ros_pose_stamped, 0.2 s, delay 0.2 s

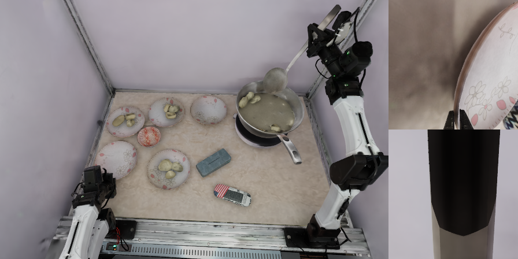R 576 -320 532, 87 41 28, 44 -89 -6, 9. L 193 432 37, 59 7 -81, 80 9 59, 3. Camera -127 42 965, 54 4 -84, 5 -100 -1
right_pose: {position: {x: 0.5764, y: -0.3196, z: 0.5321}, orientation: {x: -0.589, y: -0.112, z: -0.774, w: 0.201}}
right_gripper: {position: 0.0089}
left_pose: {position: {x: 0.1928, y: 0.4324, z: 0.0366}, orientation: {x: 0.632, y: 0.710, z: 0.233, w: 0.206}}
left_gripper: {position: 0.0031}

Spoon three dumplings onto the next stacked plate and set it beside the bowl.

right_pose: {position: {x: 0.5765, y: -0.3196, z: 0.5319}, orientation: {x: -0.590, y: -0.112, z: -0.774, w: 0.201}}
right_gripper: {position: 0.0000}
left_pose: {position: {x: 0.1923, y: 0.4321, z: 0.0362}, orientation: {x: 0.632, y: 0.711, z: 0.230, w: 0.204}}
left_gripper: {position: 0.0239}
